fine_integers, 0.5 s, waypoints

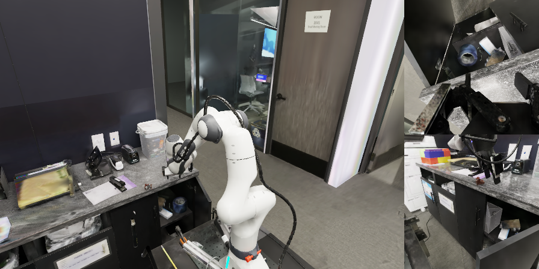R 632 17 76, 32 -12 -94, 36 93 0, 66. Camera -542 554 923, 77 -49 -40, -54 -84 0
63248,1696,7601,5125,27514,-875,6613

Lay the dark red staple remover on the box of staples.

68822,15323,6399,8296,26833,-1414,6553
